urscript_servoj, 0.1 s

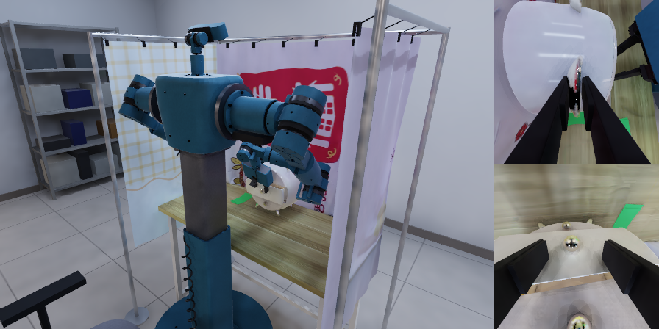R joints 143 -99 -5 102 27 -99 107, 359 1 154, 44 14 -89, 0 99 16, 60. L joints 34 94 -49 -87 -58 100 25, 462 73 266, 0 -53 -85, -100 -1 1, 12. Camera -692 -782 750, 72 60 -34, 64 -77 0
servoj([2.4963, -1.7346, -0.0859, 1.7785, 0.4628, -1.7209, 1.8760]) # right
rq_move(41) # right
servoj([0.5975, 1.6379, -0.8535, -1.5152, -1.0137, 1.7469, 0.4389]) # left
rq_move(213) # left

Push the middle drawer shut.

servoj([2.5045, -1.7302, -0.0771, 1.7707, 0.4726, -1.7097, 1.8640]) # right
rq_move(43) # right
servoj([0.5961, 1.6341, -0.8562, -1.5132, -1.0141, 1.7477, 0.4384]) # left
rq_move(230) # left
